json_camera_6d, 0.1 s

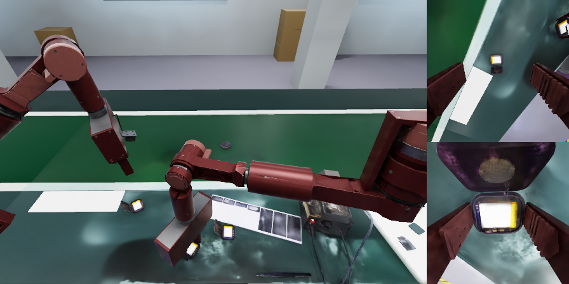R -64 302 581, 1 78 63, 56 -52 64, 49. L -244 54 566, 10 74 66, 47 55 -69, 70. Base. Camera 612, 0 -78 -63
{"right": {"position": [-0.064, 0.302, 0.581], "rotation": [-0.827, -0.344, 0.445, 0.562, -0.522, 0.642], "gripper": 0.049}, "left": {"position": [-0.244, 0.054, 0.566], "rotation": [0.876, -0.382, 0.294, 0.471, 0.552, -0.688], "gripper": 0.070}, "base": [0.000, 0.000, 0.000]}

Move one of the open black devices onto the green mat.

{"right": {"position": [-0.064, 0.302, 0.581], "rotation": [-0.828, -0.344, 0.443, 0.561, -0.523, 0.641], "gripper": 0.013}, "left": {"position": [-0.244, 0.054, 0.566], "rotation": [0.876, -0.383, 0.294, 0.472, 0.552, -0.688], "gripper": 0.070}, "base": [0.000, 0.000, 0.000]}
